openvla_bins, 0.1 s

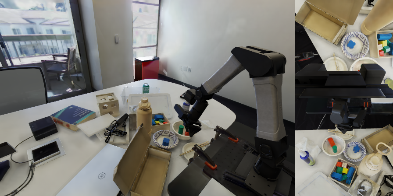R 230 189 771, -40 84 36, -21 -47 86, 37. Camera 637, 3 -88 -47

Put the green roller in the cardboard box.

129 122 137 127 135 132 148
